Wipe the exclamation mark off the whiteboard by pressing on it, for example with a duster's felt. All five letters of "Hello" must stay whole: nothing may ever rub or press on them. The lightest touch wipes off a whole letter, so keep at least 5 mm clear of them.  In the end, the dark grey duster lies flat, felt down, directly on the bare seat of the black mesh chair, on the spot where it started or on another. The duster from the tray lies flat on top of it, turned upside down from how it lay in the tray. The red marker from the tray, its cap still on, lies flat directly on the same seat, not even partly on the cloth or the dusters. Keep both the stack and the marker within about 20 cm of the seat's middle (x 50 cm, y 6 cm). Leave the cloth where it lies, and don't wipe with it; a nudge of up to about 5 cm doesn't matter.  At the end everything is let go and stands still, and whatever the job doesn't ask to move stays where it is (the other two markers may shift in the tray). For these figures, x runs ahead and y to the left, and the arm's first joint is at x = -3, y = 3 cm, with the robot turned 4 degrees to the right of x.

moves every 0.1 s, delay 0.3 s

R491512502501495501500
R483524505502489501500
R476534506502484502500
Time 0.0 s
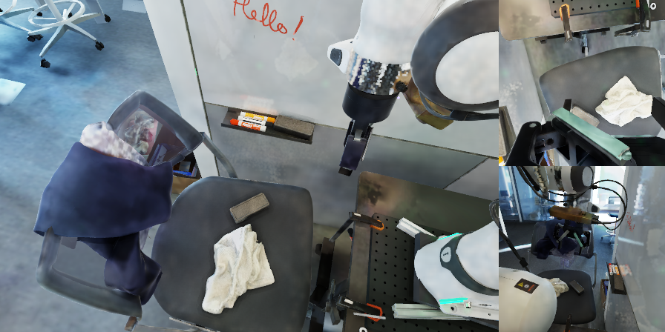C560 R548615319505598483461486409088e644516273

R473541508502482502500
R472544510503481501500
R472543511503481501500
R472543511503480502500
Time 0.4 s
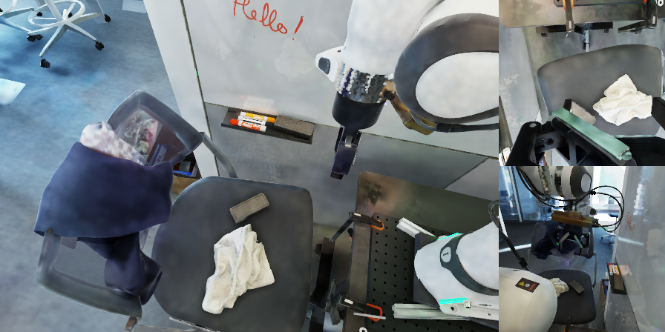C560 R543621320504599485469487406088e639515275

R472541512503480502500
R472539513503480502500
R470539514503480502500
R468539514503480502500
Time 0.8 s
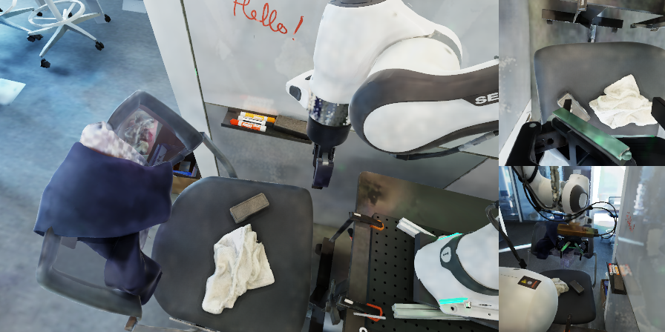C560 R535633321505599488487489402088e627513281

R468538514503480502500
R467539514503480502500
R466540513503481502500
R466540513502481502500
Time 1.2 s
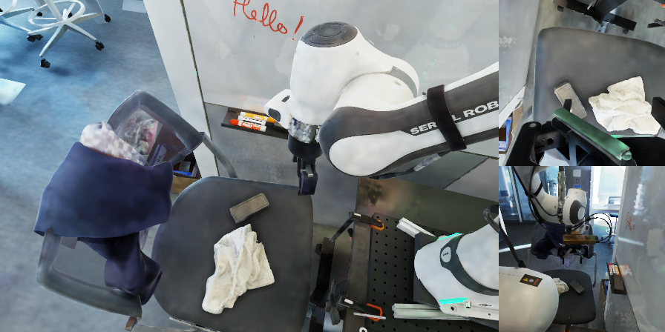C560 R527645323504600492506492401088e613513285

R466540512502481502500
R465541511502482502500
R466539510502483502500
R467541508501484502500
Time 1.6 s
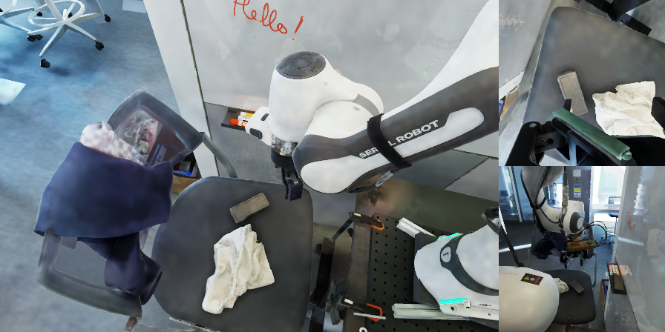C560 R519656326503600496525496403088e599515289

R467542508501486502500
R469542508501487503500
R476532507500491502500
R480529507500494502500
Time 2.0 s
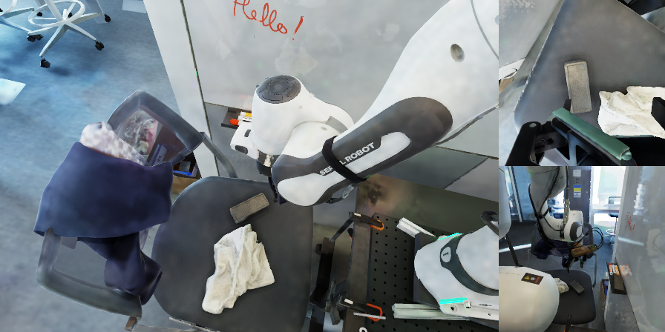C560 R512668328502600499540498409088e585521292

R483525507499496501500
R485522506499497502500
R486520505
R488518505
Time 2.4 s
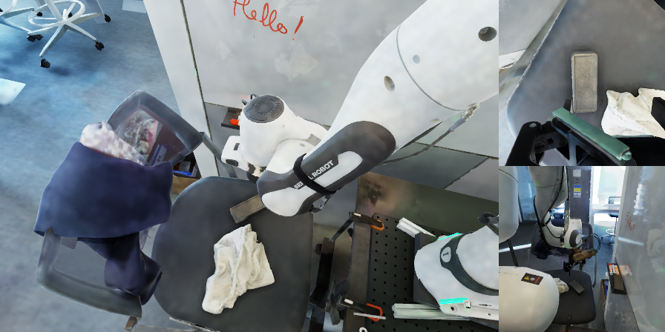C560 R506678329502600501548500412088e575527294

R489515504
R490512504
R490511503
R491510503
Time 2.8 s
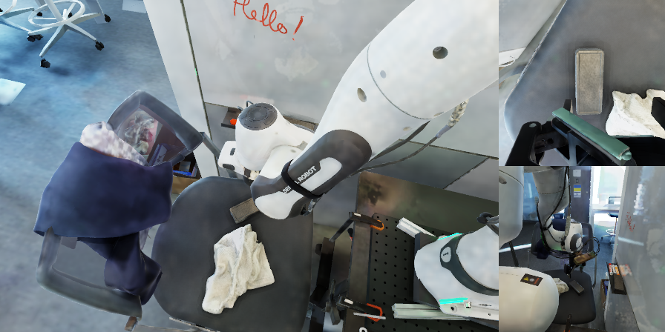C560 R504684330501600501549500413088e570530295

R491510503
R492508503
R493505503
R494503502
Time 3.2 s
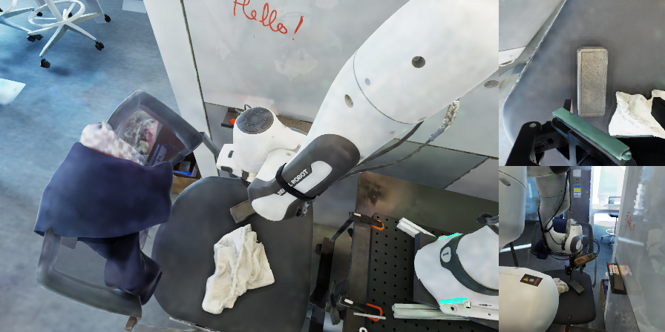C560 R503687331501600501549500413088e567533296

R494501502
R495501501
R496501501
R498501501
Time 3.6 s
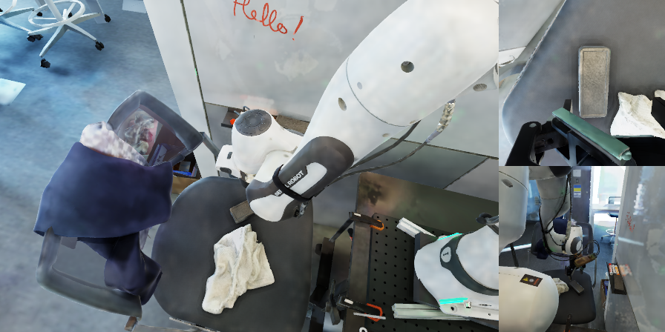C560 R502688331501600501549500413088e566534297

hold
hold
hold
hold
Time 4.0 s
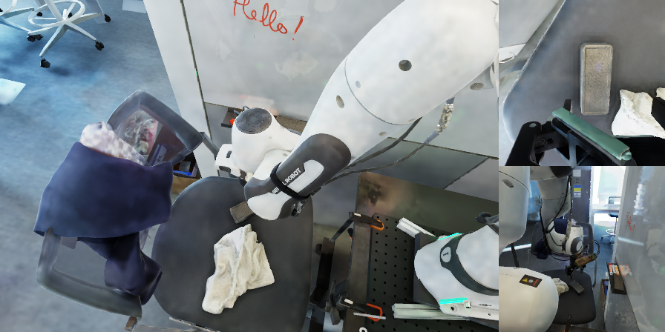C560 R501689331500600500550500413088e566534297

hold
R499514501500501500489
R497529502500501500489
R496543503500502499491
R496540503
R495540503500502499495
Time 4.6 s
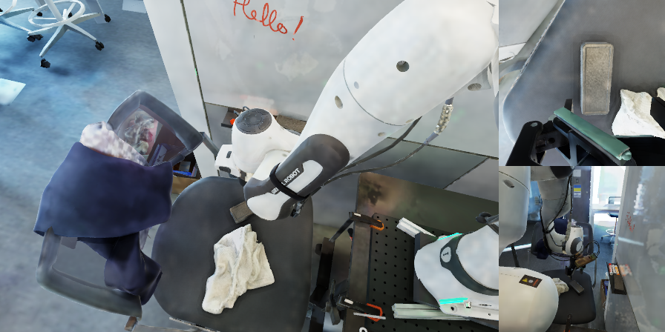C560 R501690331500600500550500413082e565536298

R494535503500502500495
R494531503500502500494
R495526503
R496519502
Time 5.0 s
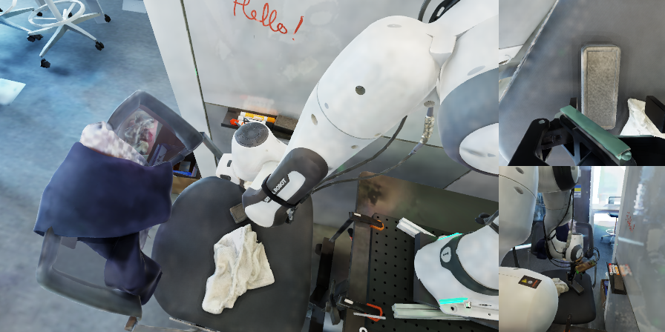C560 R500701332501600500549499413074e559543301

R496515502
R497513501
R498511500
R499511500
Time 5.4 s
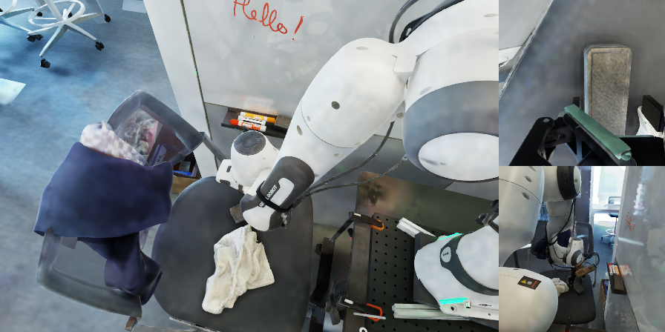C560 R500709332501600500548499412072e555549303

R499511500
R499510500
R499509501
R499506501
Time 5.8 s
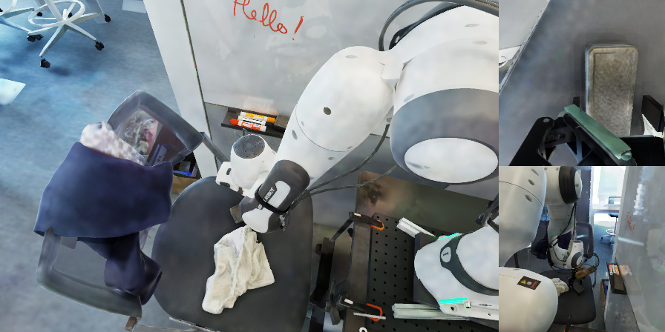C560 R499712332501600500548499412072e553552303

R499504500
R499502500
hold
hold
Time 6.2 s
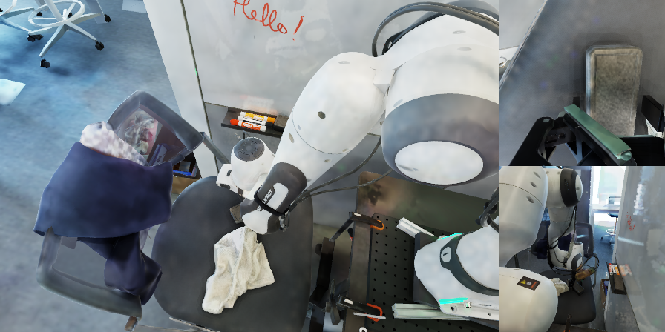C560 R499715332501600500548499412072e552554304

hold
R499500500500501500460
R500500500500501500460
R500500500500501500460
R500500500500501500460
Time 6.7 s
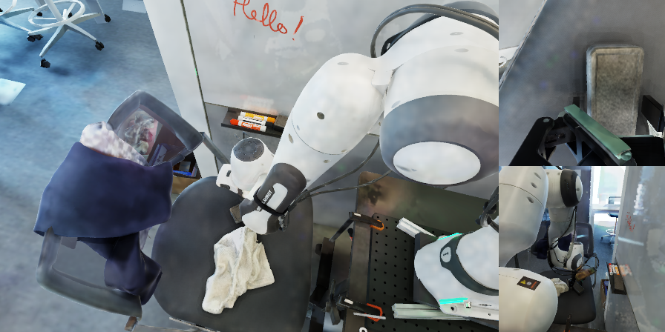C560 R499715332501600500548499412071e552554304

R500500499500501500460
R500500499500501500460
R500500499500501500460
hold
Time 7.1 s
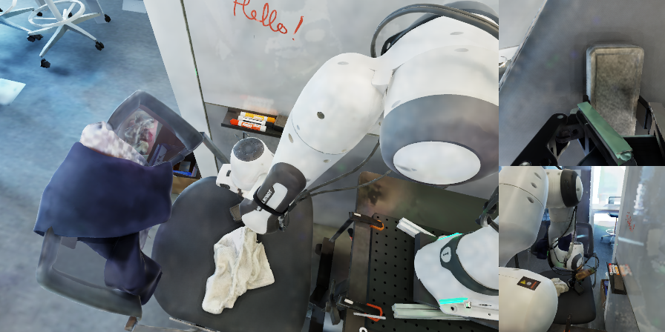C560 R499715333500600500548499412051e552554304

hold
hold
hold
R505477503502499499490
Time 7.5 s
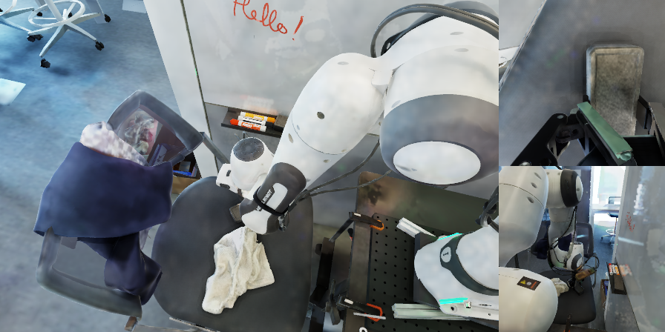C560 R499715332500600500547499412051e552554304

R509453507503499498490
R515437514509497494490
R523426518514495490490
R529423518518493486490
R532426517520493484490
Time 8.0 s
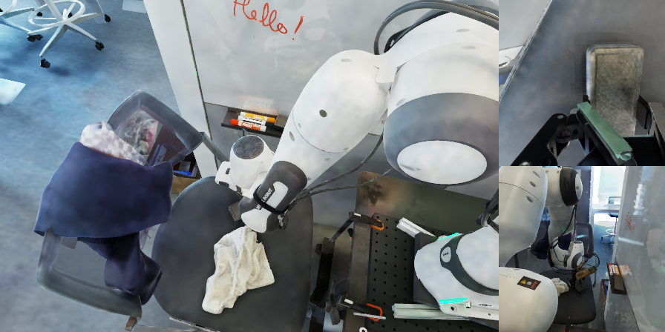C560 R498711334500600501547501412051e553551302

R534429518521493484490
R535432521522494484490
R535434523522494484490
R535434525523494484490
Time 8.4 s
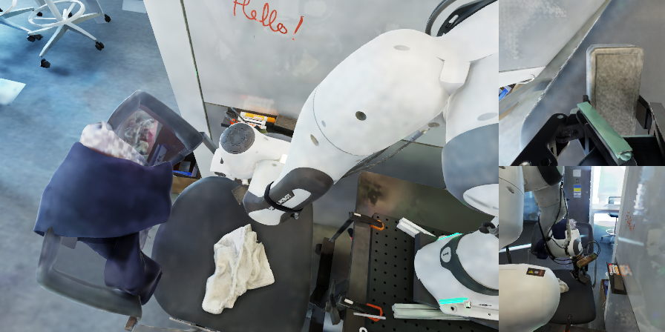C560 R502692342511597520553511416051e558540289

R533434525523494484490
R532433525523494484490
R531433525522494485490
R530433525522494485490
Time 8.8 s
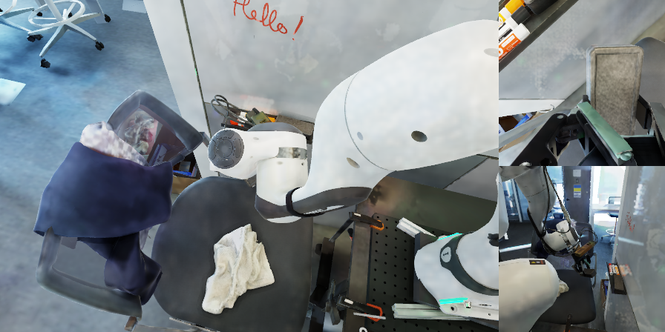C560 R509674350524587543562521424051e563534277

R530433526522494485490
R529434526522494485490
R529434526522493486490
R528434525522493486490
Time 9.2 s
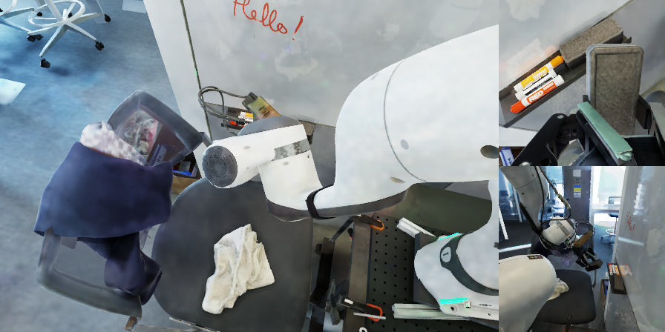C560 R516656359533570564571527435051e568530271

R528434525522493486490
R527435524522493486490
R527435524522493486490
R526436524522493486490
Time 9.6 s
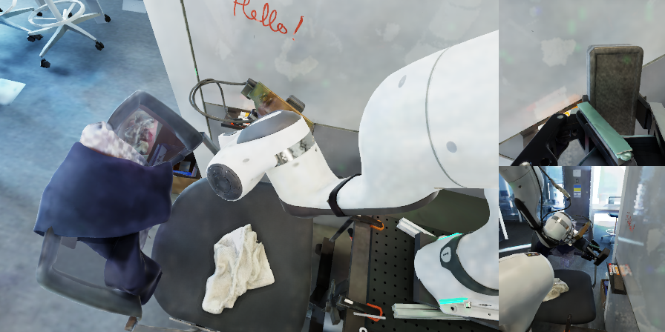C560 R522638368537547580580529447051e573527268

R526436524522493487490
R525437525522492487490
R519455516515494492490
R512475508508496496490
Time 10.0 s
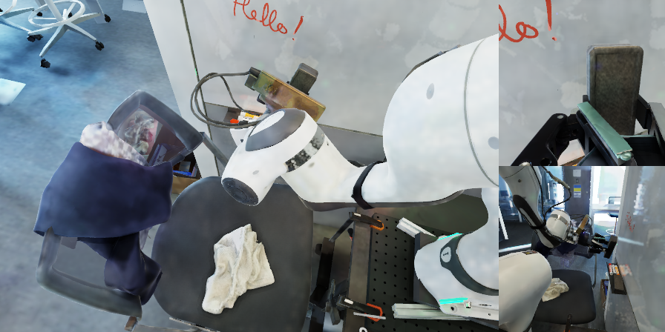C560 R529619376537520591587526459051e577524267

R507488501503498499490
R503491499
R502491499
R503491500
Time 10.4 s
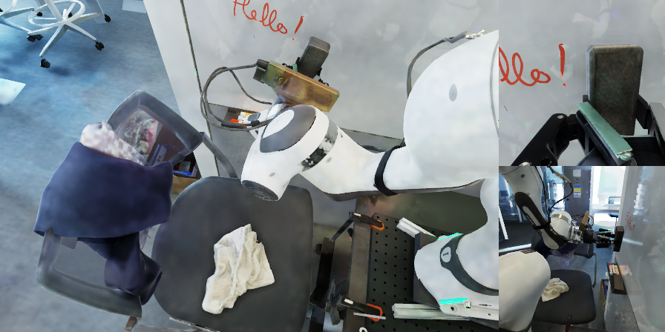C560 R533608381533503594591523467051e580522268

R503494500
R503497500
R502499500
hold
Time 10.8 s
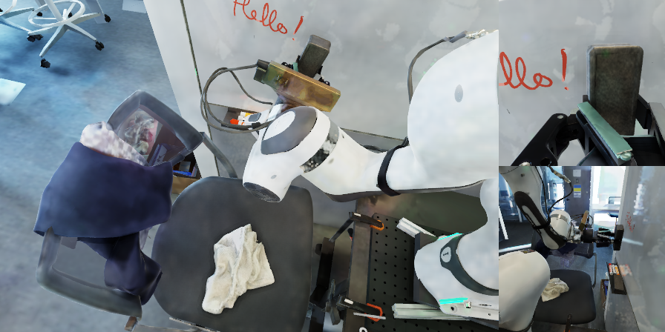C560 R533606381533501595592523468051e581522268

hold
hold
hold
hold
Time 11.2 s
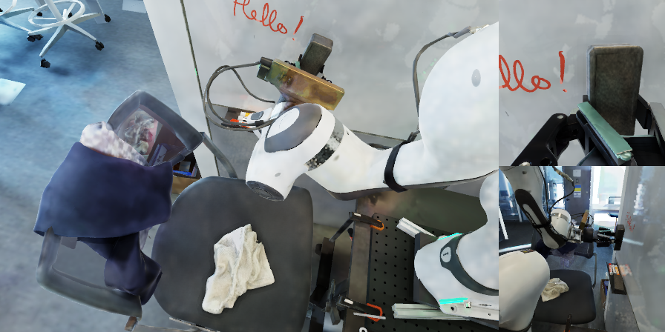C560 R534606381532502595592524468051e583520270

R494494513
R488490526
R485488532
R483488539
R482488542
R485492537
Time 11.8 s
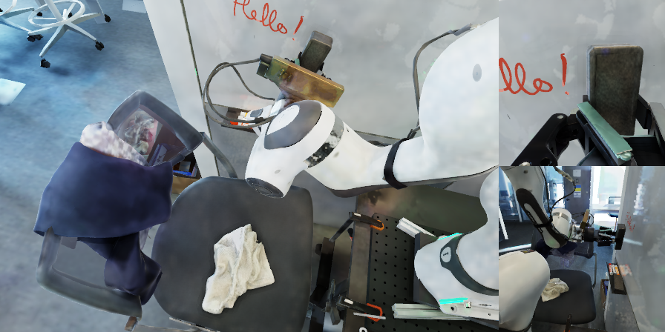C560 R534605383532502595591525468051e583520271

R489496531
R491500524499499497490
R492502520499498497490
R497504513499498497490
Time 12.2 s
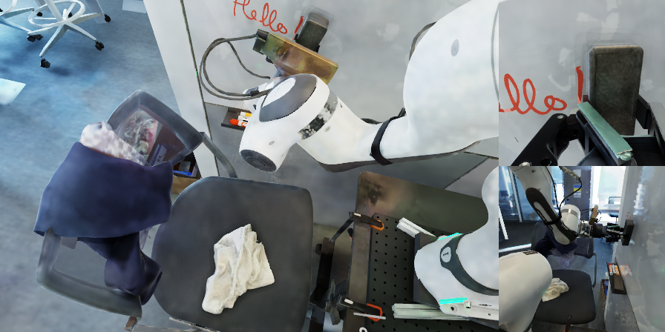C560 R532601394533502594591527468051e580522272

R502505509499499497490
R508507507
R514508506
R519509504
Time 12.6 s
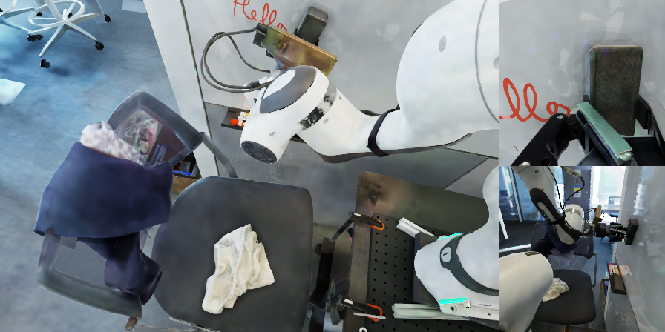C560 R532601397533502595591527468051e578523273

R523510502
R521509490
R518508480
R512506476
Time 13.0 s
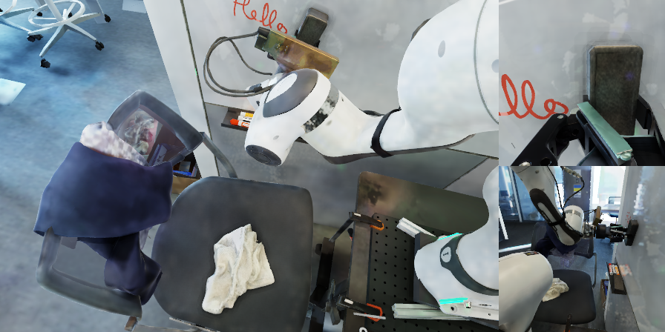C560 R533601397531500595592525470051e579522273

R505506474
R502505476
R502504480
R502504483
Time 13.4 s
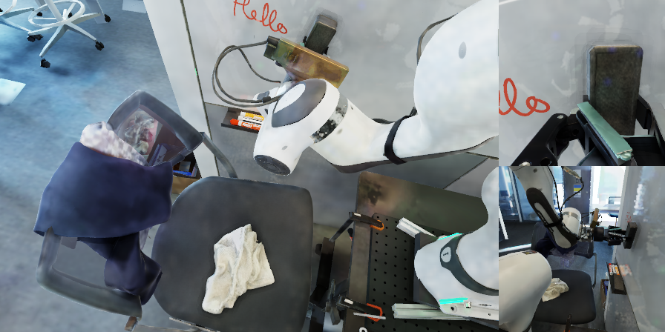C560 R537603392532500595592524469051e583520274

R503504486498501501490
R504504487498502501490
R504504488498502501490
R503503488498502502490
